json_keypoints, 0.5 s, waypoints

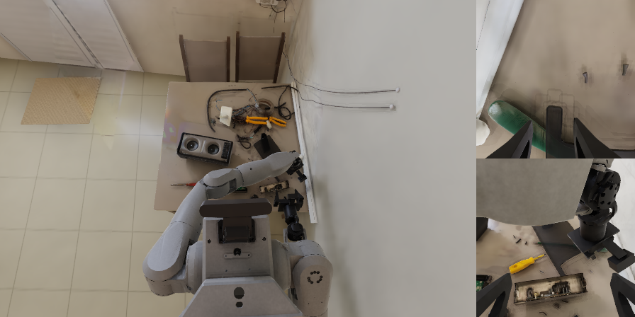R 297 -247 247, 92 1 -40, 1 -100 0, 89. L 472 -342 38, 2 -20 -98, -49 85 -18, 35. Camera 72 9 1413, 33 -2 -95, -2 -100 1
{"right": {"points": [187.1, -248.5, 294.8, 296.3, -192.7, 246.3, 297.6, -301.8, 246.7]}, "left": {"points": [469.7, -318.6, 155.3, 458.2, -319.1, 32.7, 485.2, -365.9, 42.7]}}

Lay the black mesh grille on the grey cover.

{"right": {"points": [187.1, -248.5, 294.6, 296.2, -192.7, 246.2, 297.7, -301.7, 246.7]}, "left": {"points": [469.3, -320.1, 145.7, 466.0, -335.5, 26.3, 475.7, -352.6, 29.9]}}
